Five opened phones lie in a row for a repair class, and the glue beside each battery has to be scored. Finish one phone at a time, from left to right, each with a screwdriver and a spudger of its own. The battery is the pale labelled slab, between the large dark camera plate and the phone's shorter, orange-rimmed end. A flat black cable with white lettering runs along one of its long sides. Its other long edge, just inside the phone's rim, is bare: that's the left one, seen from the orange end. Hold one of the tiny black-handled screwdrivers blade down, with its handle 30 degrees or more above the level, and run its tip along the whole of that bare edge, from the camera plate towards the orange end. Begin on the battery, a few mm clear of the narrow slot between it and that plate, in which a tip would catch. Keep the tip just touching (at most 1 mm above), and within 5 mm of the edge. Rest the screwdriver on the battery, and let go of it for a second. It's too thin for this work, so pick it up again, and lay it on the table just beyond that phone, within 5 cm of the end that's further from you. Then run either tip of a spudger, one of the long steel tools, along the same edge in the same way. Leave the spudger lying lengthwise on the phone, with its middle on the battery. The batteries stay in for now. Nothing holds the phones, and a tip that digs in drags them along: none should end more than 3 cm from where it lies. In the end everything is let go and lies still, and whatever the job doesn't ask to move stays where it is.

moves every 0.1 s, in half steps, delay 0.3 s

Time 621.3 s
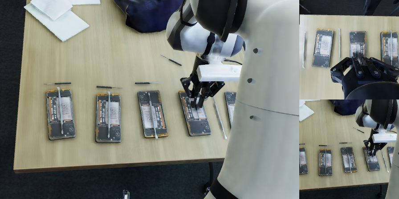C555 R579709391505594466401500485020e555559335

R500500500500500500494
hold
hold
hold
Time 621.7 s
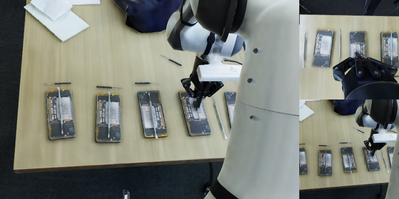C555 R579709391505594466401500485004e555559335

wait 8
R498484504
R495468511
R489458524500472500496
R485450532500444500496
R480454535498418501496
R478460532498404501496
R479472531498396501496
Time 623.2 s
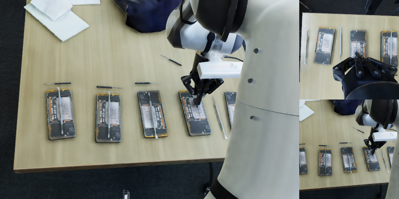C555 R579707394508594468402501479004e554558335

R483480533498394501496
R484486530499392503496
R484490527499392503496
R485492524501390504496
